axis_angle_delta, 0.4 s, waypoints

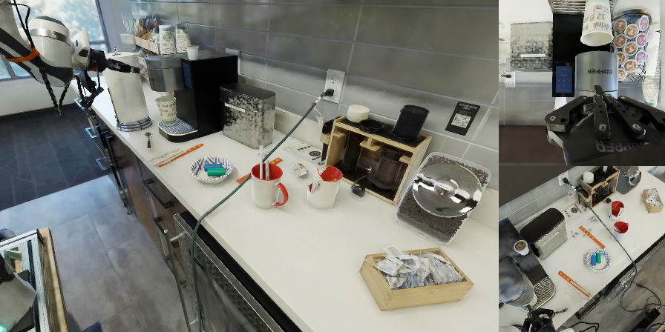R 541 478 295, 94 2 -35, -3 100 -1, 0. Camera 242 -586 515, 53 65 -54, 78 -63 1

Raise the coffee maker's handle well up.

position: 0.8 1.4 0.1; rotation: 0.36 -0.10 -0.93 0.7; gripper: 0.0
